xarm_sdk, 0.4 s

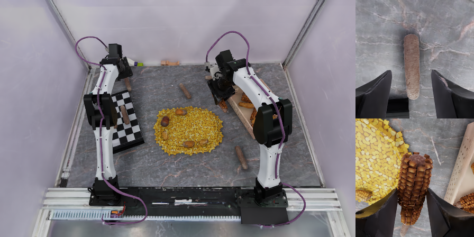R 411 -155 129, 24 19 -95, 48 -88 -5, 39. L 616 331 63, 59 14 -80, 34 -94 8, 51. Camera -153 0 959, 49 4 -87, 1 -100 -4
right.set_servo_cartesian([411.3, -155.2, 128.8, -176.8, -17.7, 27.8])
right.set_gripper_position(395)
left.set_servo_cartesian([615.7, 331.3, 63.1, 174.0, -36.6, 23.3])
left.set_gripper_position(516)

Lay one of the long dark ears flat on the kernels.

right.set_servo_cartesian([387.8, -89.4, 126.8, -176.8, -19.9, 17.0])
right.set_gripper_position(191)
left.set_servo_cartesian([614.9, 331.3, 61.1, 174.2, -36.4, 23.1])
left.set_gripper_position(521)
